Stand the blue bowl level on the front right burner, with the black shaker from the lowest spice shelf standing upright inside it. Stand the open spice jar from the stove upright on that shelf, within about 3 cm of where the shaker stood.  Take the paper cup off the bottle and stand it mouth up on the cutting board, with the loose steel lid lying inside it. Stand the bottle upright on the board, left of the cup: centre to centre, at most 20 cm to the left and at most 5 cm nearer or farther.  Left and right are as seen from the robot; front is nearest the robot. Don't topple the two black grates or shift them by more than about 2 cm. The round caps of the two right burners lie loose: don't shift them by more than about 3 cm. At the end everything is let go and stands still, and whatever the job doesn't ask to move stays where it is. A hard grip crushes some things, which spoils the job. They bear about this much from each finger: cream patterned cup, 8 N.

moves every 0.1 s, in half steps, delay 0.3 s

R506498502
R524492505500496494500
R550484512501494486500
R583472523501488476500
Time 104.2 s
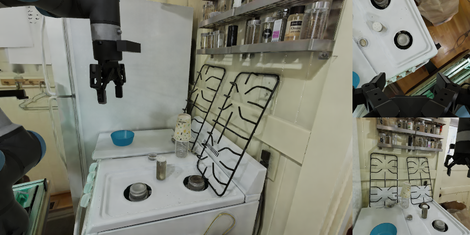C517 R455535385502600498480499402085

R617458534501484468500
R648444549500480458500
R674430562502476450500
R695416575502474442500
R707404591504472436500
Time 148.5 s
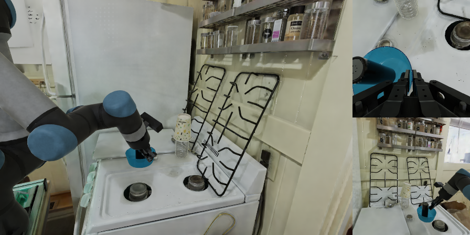C517 R481594404522585548570520432005

R491514424502520502495
R492510456500512502495
R493506478500506502495
R494506490
R494504496
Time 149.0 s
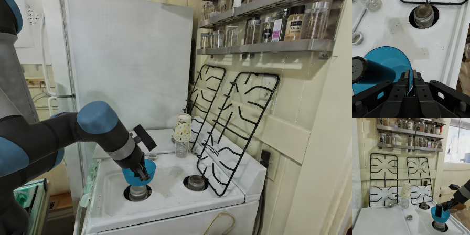C517 R481597382531585543556521420005

R494504500
R496504500
R496504502
R498502500
hold
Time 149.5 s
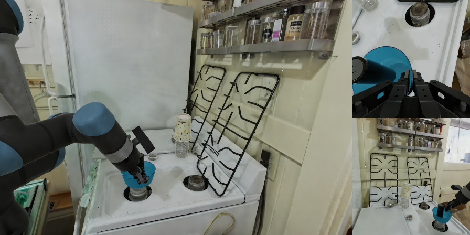C517 R481597380531585543554521419005

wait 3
R500510502502500500495
R500518502504500500495
R498528502
R498534502506500500495
R498536502
R498536502
R500534502
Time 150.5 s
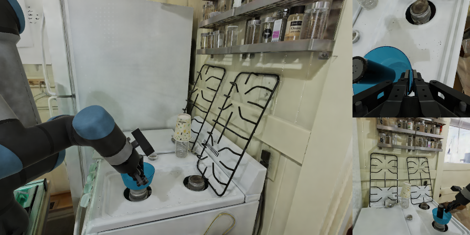C517 R480599380531585544554522419005

R500530502
R500522500
R500518500
R500512500502500500517
R500508500502500500517
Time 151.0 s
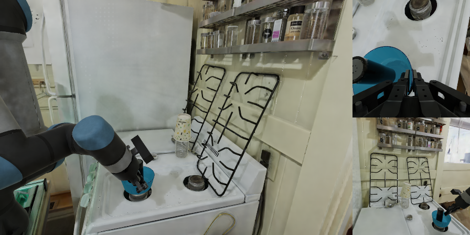C517 R480604380531584545554523419005

R500504500500500500517
R500504500500500500517
R500502500500500500507
R500502502
hold
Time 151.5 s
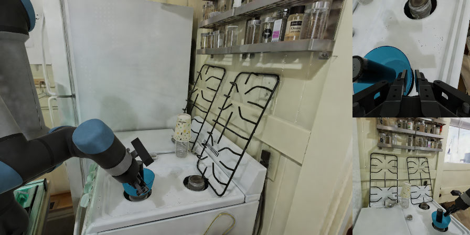C517 R480606380531584545554523419019

hold
hold
hold
hold
hold
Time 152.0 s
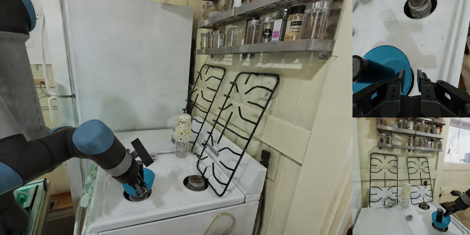C517 R480606380531584545554523419022

R502484496
R504468492
R506436488
R509408486
R508380488
R506362492
R504350494500500500540
R502346496500500500540
